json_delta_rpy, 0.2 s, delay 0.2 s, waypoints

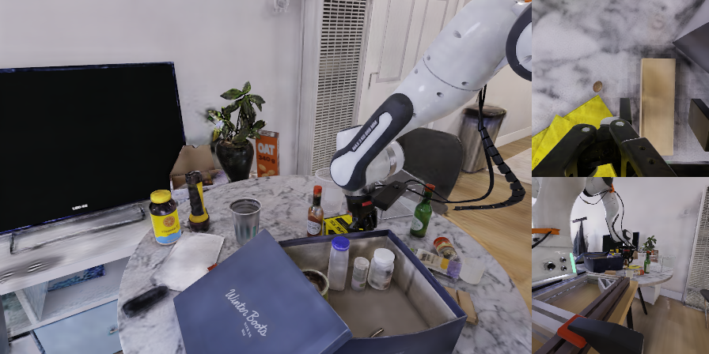R 550 -102 27, -28 -2 -96, -7 100 0, 48. Camera 254 579 577, 65 -62 -43, -69 -72 0

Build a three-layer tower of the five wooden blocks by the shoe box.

{"arm": {"position": {"x": 4.9, "y": 1.3, "z": -8.3}, "rotation": {"roll": 0.4, "pitch": -0.8, "yaw": 0.3}, "grip": 0.54}}
